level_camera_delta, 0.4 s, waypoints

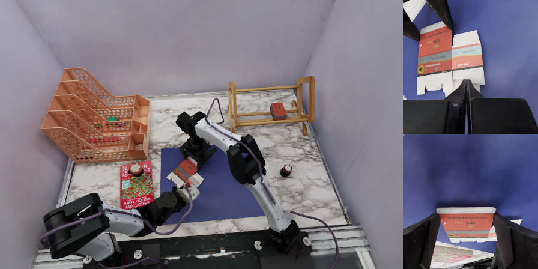R -53 910 478, 2 100 -2, 74 -2 -67, 78. L -81 899 337, 54 42 73, 65 34 -68, 0. Camera 934, -1 83 56, 100 2 0

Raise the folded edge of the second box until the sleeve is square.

R500500500500500500495 L497514498498499505500
